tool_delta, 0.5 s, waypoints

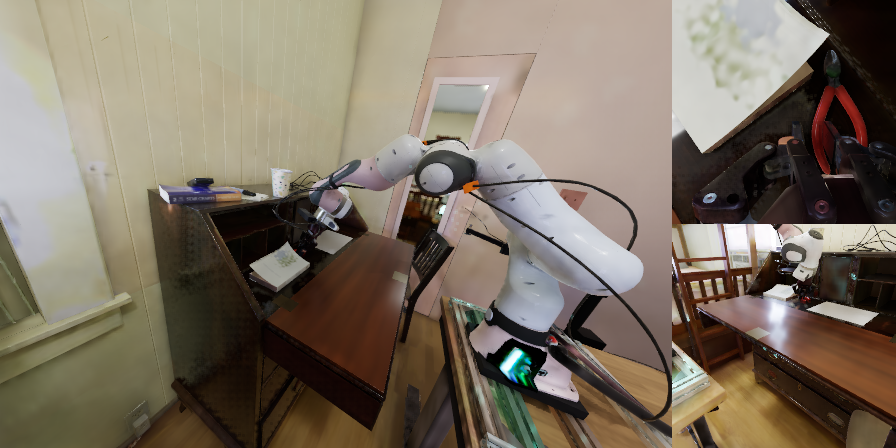R -97 417 767, -43 87 -25, -48 2 88, 24. Camera 438, 5 32 95, 99 -16 0

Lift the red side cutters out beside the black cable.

R498505507499500499501
